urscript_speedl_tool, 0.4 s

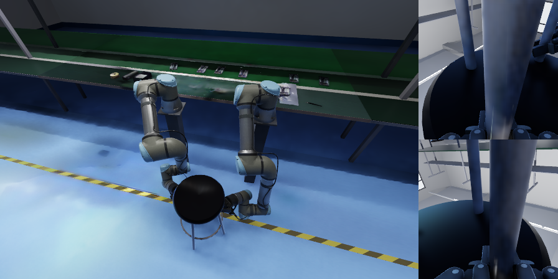R 11 1069 500, -77 -38 -51, 59 -13 -80, 21. L -176 1069 576, 59 -47 -66, 76 7 64, 21. Camera 1481, -1 70 72, 100 2 0

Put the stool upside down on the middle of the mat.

speedl(in_tool([-0.040, 0.010, 0.018, -0.03, 0.03, -0.02]), a=5) # right
rq_move(242) # right
speedl(in_tool([-0.036, -0.010, 0.026, 0.00, 0.02, 0.05]), a=5) # left
rq_move(239) # left
